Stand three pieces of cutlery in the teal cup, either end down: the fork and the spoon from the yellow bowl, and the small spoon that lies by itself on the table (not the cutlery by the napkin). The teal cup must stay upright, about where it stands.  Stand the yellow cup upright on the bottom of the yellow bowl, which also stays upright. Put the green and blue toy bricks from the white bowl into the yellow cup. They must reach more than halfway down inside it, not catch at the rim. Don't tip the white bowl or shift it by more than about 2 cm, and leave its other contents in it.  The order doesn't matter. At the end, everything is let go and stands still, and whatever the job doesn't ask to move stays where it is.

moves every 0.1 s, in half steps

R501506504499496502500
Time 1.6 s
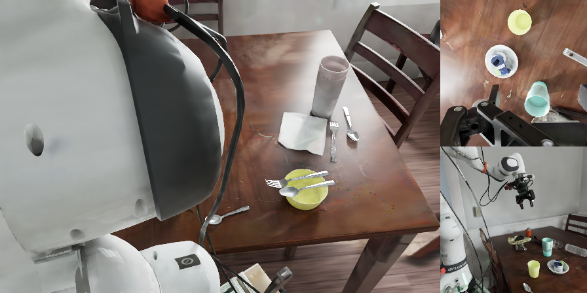C547 R450613409520597513413524457089e472538286

R504512507499492502500
R509528519496480507489
R513542530495470512489
R518558541492460516481
R519568547491452521490
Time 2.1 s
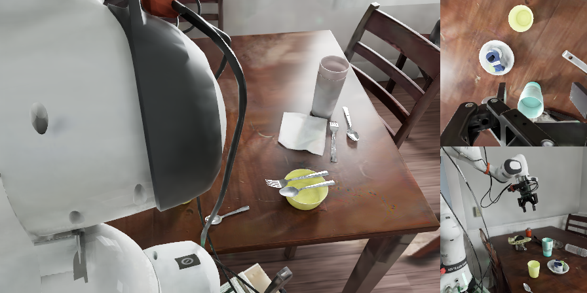C547 R453619413514598512419518444071e472538290

R518574551489448521481
R517576554489446523490
R513576554491446521482
R514572558493444520491
R513570563494444516489
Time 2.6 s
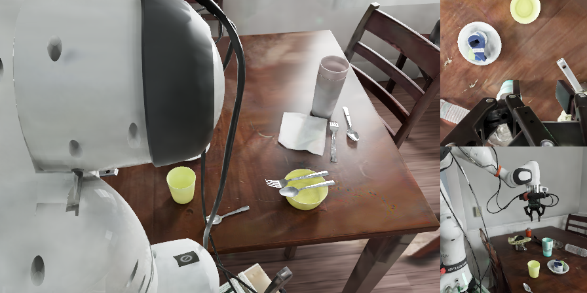C547 R457632420499600507437505422046e472537299

R516568568495442515500
R517570572498442511500
R520572575502442508500
R512550561503458503500
R512550561503458503500
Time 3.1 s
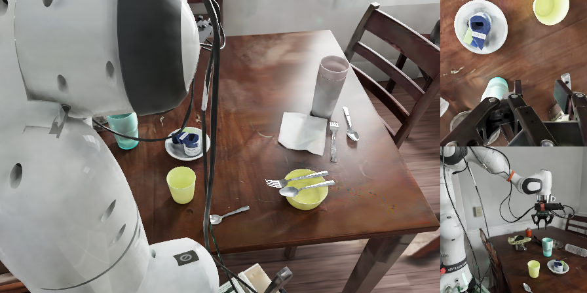C547 R462647430490600501468498405042e467540316

R513552563503454505500
R512538551505464505500
R520548557505460505500
R525556560503456505500
R520542551503464505500
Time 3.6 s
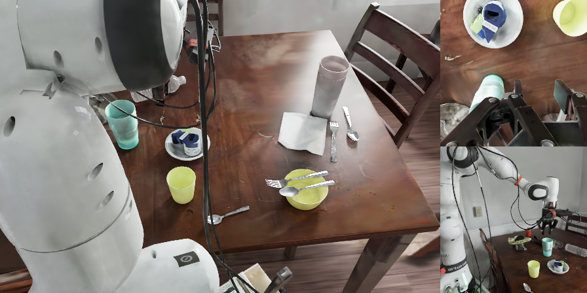C547 R464656436487599499493498400042e463544327

R524550558503462503500
R523558560501456506500
R516542550501464506500
R517552554499460506500
R517556555499454506500
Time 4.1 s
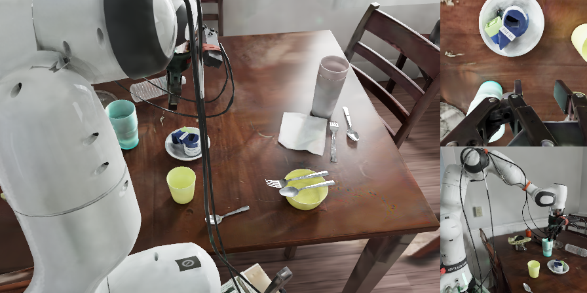C547 R469666444486599497517499401042e461550338

R511542545499464506500
R514550548498462507500
R516556550496456509500
R513546544496462509500
R516556550496462509500
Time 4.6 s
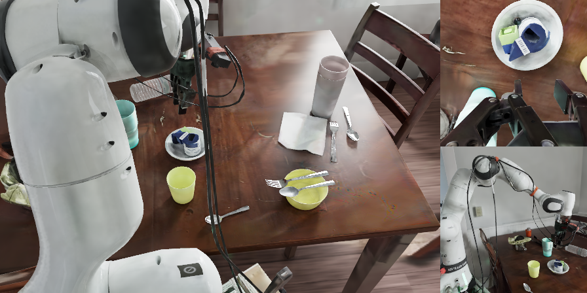C547 R473676451486599493540499408042e461559350

R516562552496460509500
R512558551496464509500
R512560549496468509500
R509556545498472507500
R507550539498476507500
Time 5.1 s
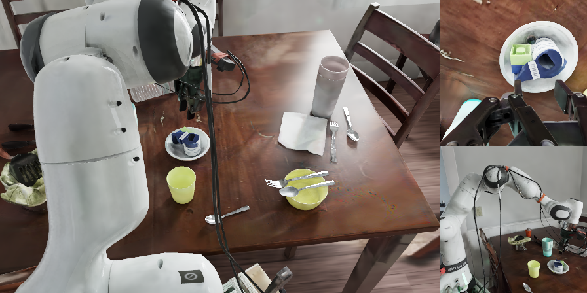C547 R476688458486598489557499418042e463569360

R506540534498480507500
R502528526498484507500
R503522522498488507500
R502516518498490507500
R501514514498492507500
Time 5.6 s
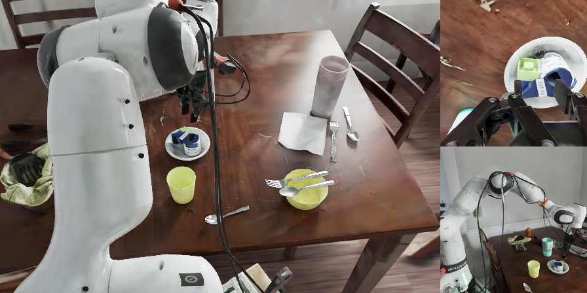C547 R477694461486598488562499422042e464576364

R501514512498492507500
R499514513497494505500
R498514511497494505500
R498510509497494505500e525516510
R498504507497494505500e524512507
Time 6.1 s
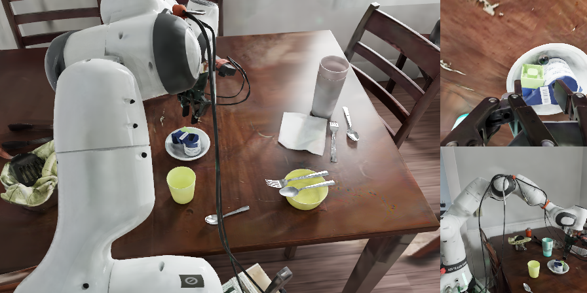C547 R478697463486598487564499423042e465579366

R501500504499496504500
R505496503
R503494503
R500494502
R500496502
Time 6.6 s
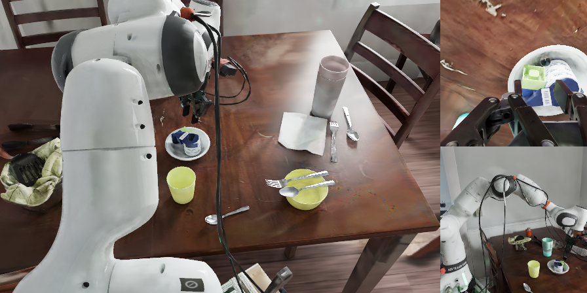C547 R478697463485598487565500424042e468579366

hold
hold
hold
hold
hold
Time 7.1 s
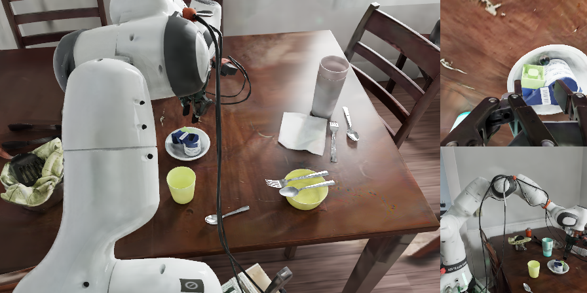C547 R478697463484598486565500424042e468580367

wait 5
R496524507500504500500
R492548516500508500500
R489562513500508500500
R488570511500508500500
R490554509502510501500
R492534508504510501500
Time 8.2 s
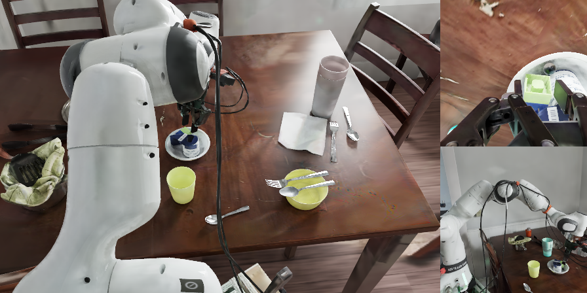C547 R477706462485597483566497425042e468585369

R493516506506510501500
R493504506506510501500
R493500504506510501500
R492500502506510501500
R492500500506510501460e508482492
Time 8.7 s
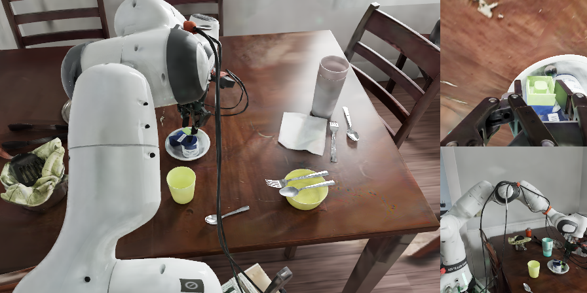C547 R477708462485597483565498424041e468586370

R492502500506510501460e508482492
R495502497506510501461
R499500494506508499469
R501496496505508497469
R501492498505508497469
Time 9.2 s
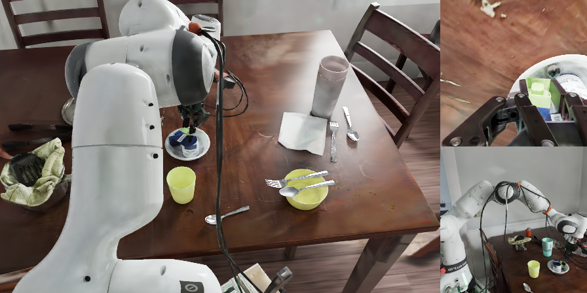C547 R476708463483597484565499424031e469585369

R506474501505508497490
R509456502505508497490
R509430494507508494490
R508410482508508490490
R500402447512508483490
R494402415517508475490
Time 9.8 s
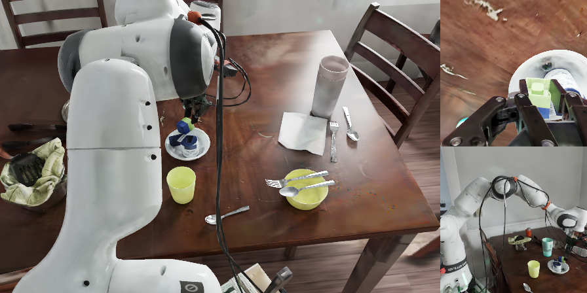C547 R478697464487599489565500424031e469578365

R488420392522506470490
R482436375526506469490
R483450368526508471490
R486456365526508471490
R488456365526508471490
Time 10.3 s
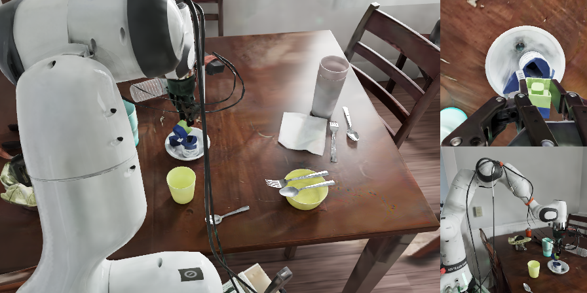C547 R477688449507600502565497424031e461558349

R488456371527508475490
R484456374529506477490
R482454375530506478490
R479458379531506482490
R471462377531506484490
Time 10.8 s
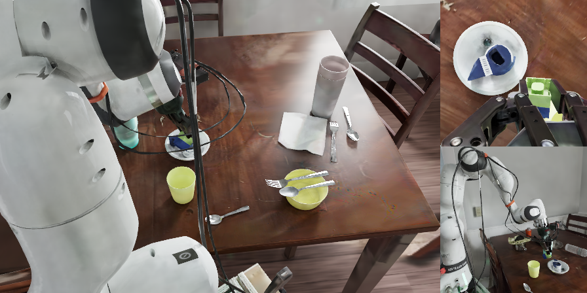C547 R478681432530594516564493424031e459547332

R467466380530506487490
R463472388527504492490
R462480410520504499490
R466486420517504502490
R473488428515506501490
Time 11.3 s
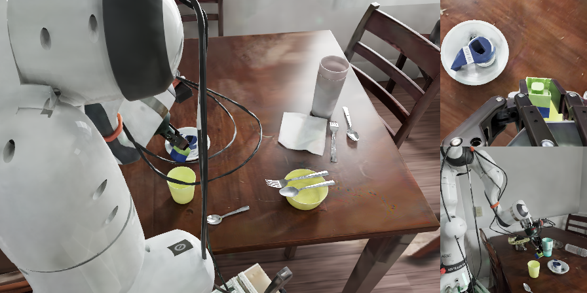C547 R476678420540588528564495423031e464541320

R476490434514506499490
R477492438512506499490
R474494442511504502490
R473494449509504502490
R474496451507504502490
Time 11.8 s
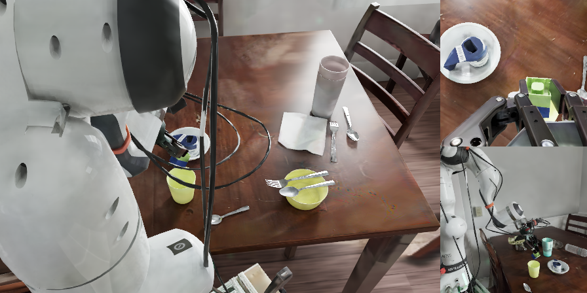C547 R476677414544583533563497423031e467540315

R474496453507504502490
R476498452507504502490
R477498454507504502490
R476498460505502505490
R475498465504502507490
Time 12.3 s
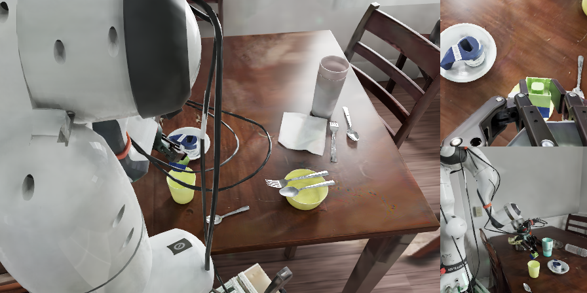C547 R476676410547581535563496422031e468539312

R478500468504502507490
R478500470504504507490
R478500470504504507490
R478500470504504507490
R481500474501502506490
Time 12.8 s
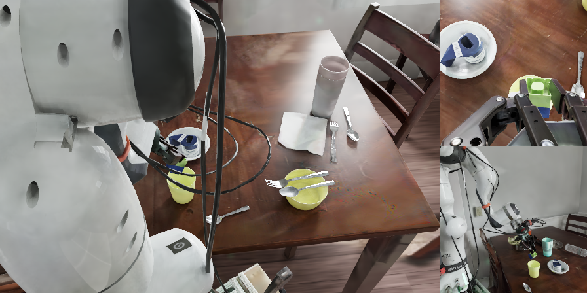C547 R474677408546581535562498422031e469539311

R488498482
R496498491
hold
hold
R503502503
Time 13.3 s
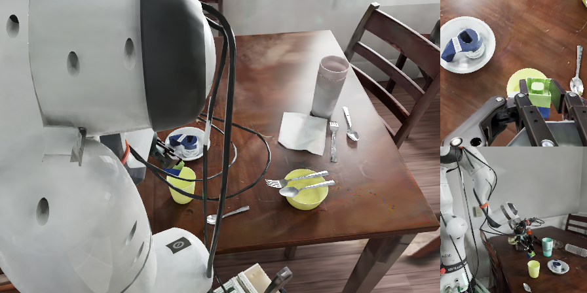C547 R473676406545582535562500422031e470538308

R501504504
R499502504
R499502504
R501502504
R501502504
R501502504
R501502504
R513524520
R525546537
R530556546
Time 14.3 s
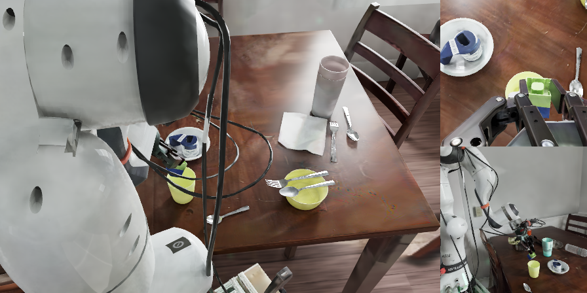C547 R475678408546582535562499421031e468539312

R522578540
R511592528
R502598516
R498600511
R498580507
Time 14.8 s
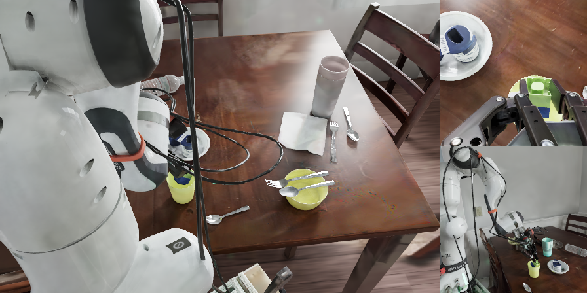C547 R478692411548581535562498421031e458544326

R495560503501498506490
R494538499501498506490
R490522494500498508490
R488514493500500508490
R488510493500500508490
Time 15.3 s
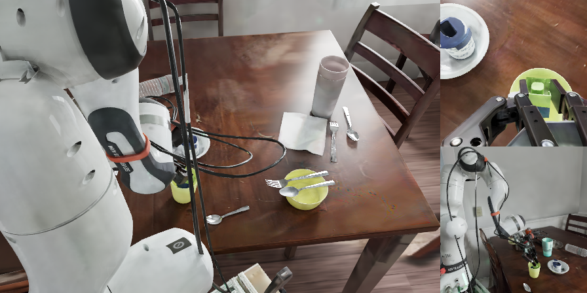C547 R478697411548580535562497421031e454547332

R488510493500500508514
R487510491500498508506
R487510491500498508506
R487512491500498508500
R487500489500500508500
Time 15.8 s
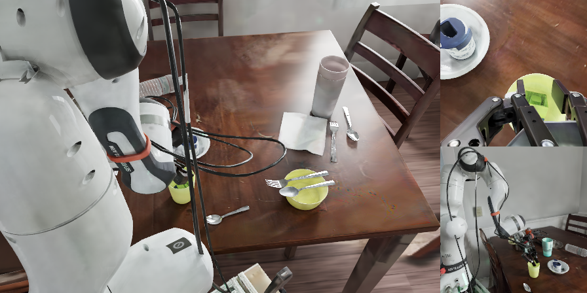C547 R478697411548580536562498422037e455547331

R485486487498500509500
R488462484498504509500
R490438482498506507500
R496430476498516507500
R505430470497524505500
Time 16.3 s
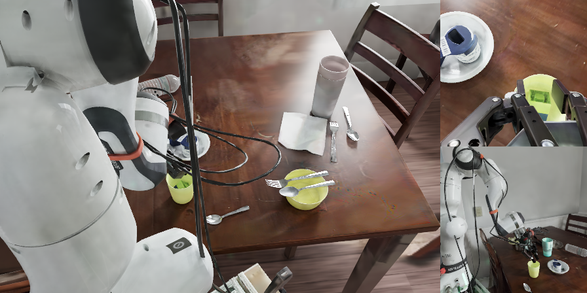C547 R477691412547581533557501418037e458544327

R512450466497536505500
R517472467495544505500
R521488468495548505500
R522498472495550505500
R524500482495550505500
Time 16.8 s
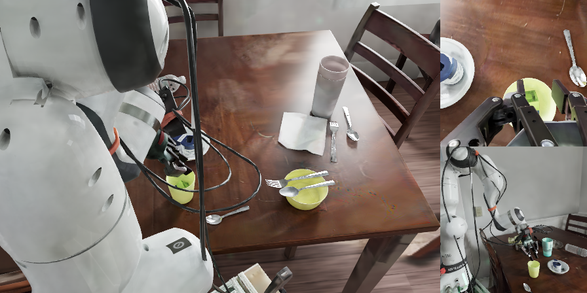C547 R480686407552584518529502404037e460542323

R526500488497552505500
R527504492497552503500
R527506493495552503500
R528508495497554503500
R528508495497554503500
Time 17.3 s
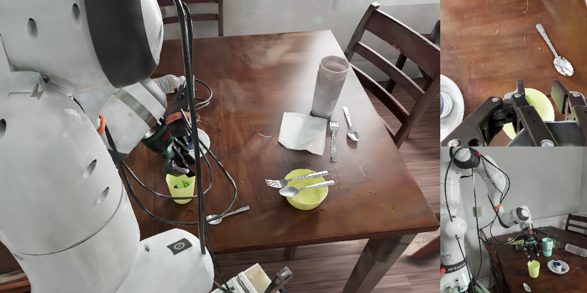C547 R484686405551586499496502400037e459544325

R528508495497556503500
R526508496497556503500
R526510496499558502500
R524510496499558502500
R524510496500558502500
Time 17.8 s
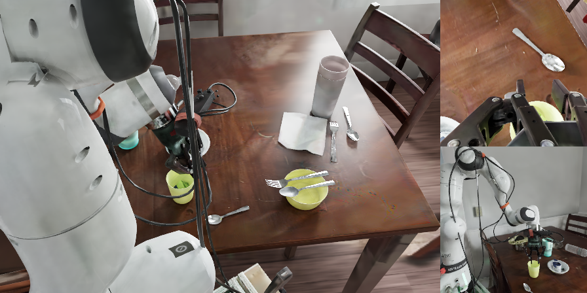C547 R488687404546587484465501406037e457546330

R524510496500558502500
R524510496500558502500
R523510494500558502500
R523512494500558502500
R523512494500558502500
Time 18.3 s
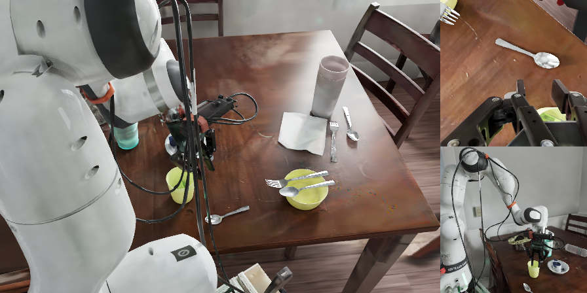C547 R492689403535589471434501424037e457548335

R524510496500558502500
R526510496500558502500
R526508496500560502500
R526508496500560502500
R526508496500560502500
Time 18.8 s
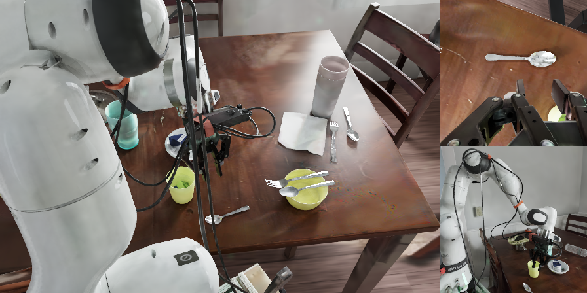C547 R496691401520590462410501456037e459551340

R526510496500558502500
R526510496502558501500
R524510496502558501500
R523510494502558501500
R523510494502560501500
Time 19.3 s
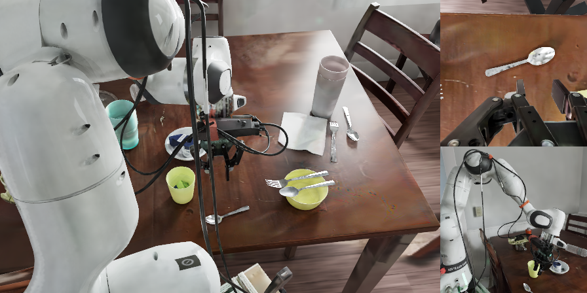C547 R500692401505592461401501490037e462553343

R523510494502560500500
R524510496500560500500
R524510496500558500500
R524510496502558501500
R524510496502560501500
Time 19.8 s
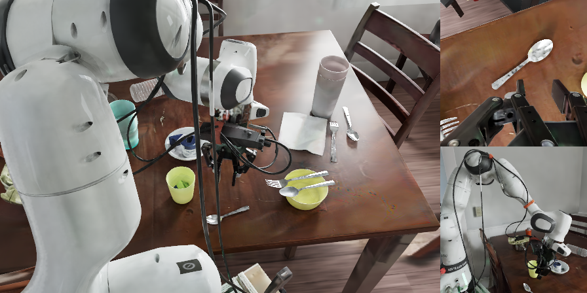C547 R504694400492593464403501525037e464554344

R524510496502560501500
R525512494502560500500
R525512494502558500500
R525516494502558500500e528502504
R527518492504560499500e527502502
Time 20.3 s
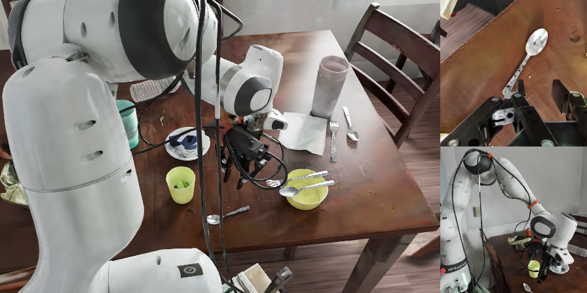C547 R509695399480594471418501558037e467555345

R529520491503560497500
R529524491505560497500
R529528491505558495500
R531532491505556495500
R529534491503546495500
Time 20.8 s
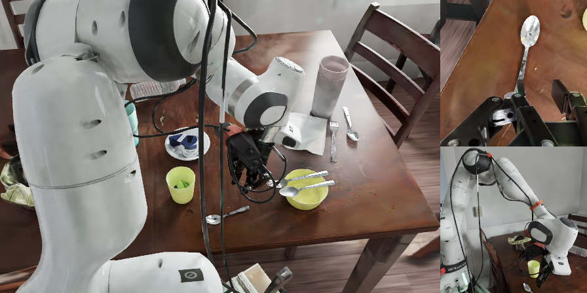C547 R513698399473594480441500580037e470555346

R527534492503536495500
R523530492501526496500
R519528493501520496500
R515528494501516498500
R515528494501512498500
